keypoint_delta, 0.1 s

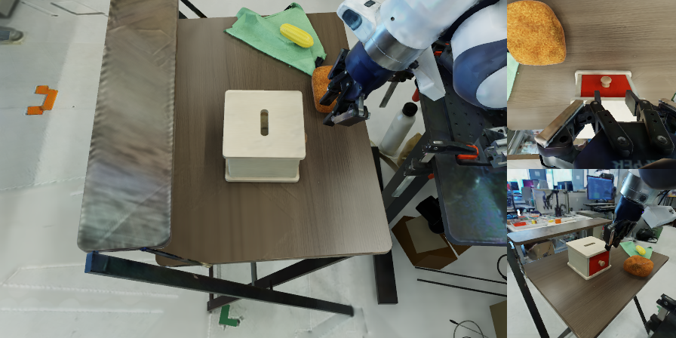R 137 611 427, -34 94 -1, 2 0 -100, 42. Camera 755, 0 89 45, 100 0 0

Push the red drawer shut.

done
